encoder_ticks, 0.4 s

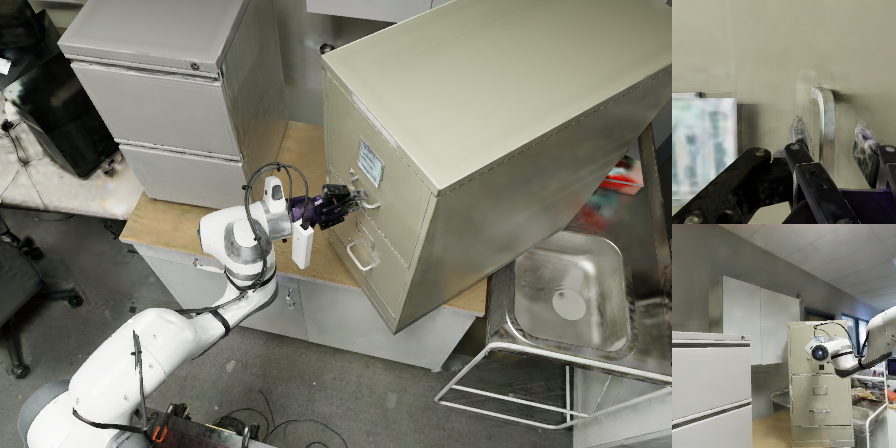R joints -22 -1 4 -105 -97 145 14, 671 -310 534, 58 -80 -14, -10 10 -99, 38. Camera 96 -424 1420, 49 14 -86, 28 -96 0
1793,2036,2093,849,940,3693,2205,38

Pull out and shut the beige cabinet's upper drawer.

1790,2055,2090,870,937,3713,2215,0
